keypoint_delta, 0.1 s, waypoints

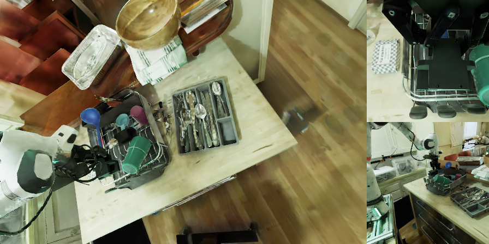R -563 578 76, 0 100 -1, 93 0 37, 46. Camera 766, -33 89 30, 94 34 0

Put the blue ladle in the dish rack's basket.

R506536492536501518461500491
